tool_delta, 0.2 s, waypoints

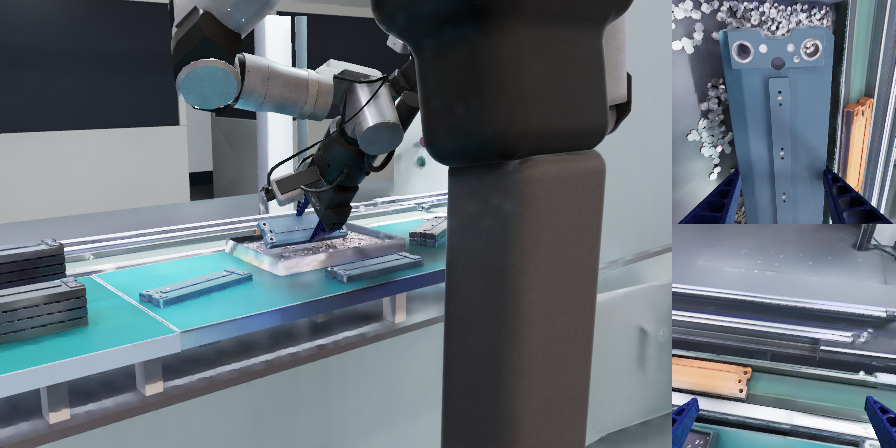R 100 68 1386, -59 58 56, 69 0 73, 103. L -53 246 1155, -42 74 53, -44 -68 59, 53. Camera 298, 0 21 98, 100 0 0

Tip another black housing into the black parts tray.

L489489481523498499487
